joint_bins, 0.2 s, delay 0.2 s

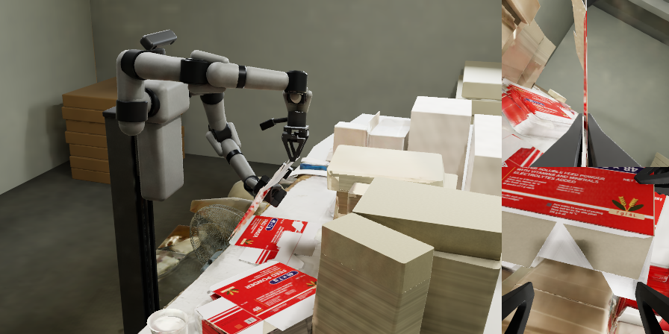R joints -91 15 -77 -54 -9 -67 -82, 475 -55 275, 2 -19 -98, -15 97 -19, 84. L joints 1 40 -43 -100 69 -20 -59, 388 -17 142, 30 -82 49, -86 -1 51, 3. Camera 926 -1647 841, -33 88 -34, 94 35 0

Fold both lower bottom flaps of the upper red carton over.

124 149 119 101 130 141 143 245 128 128 128 128 129 128 128 0
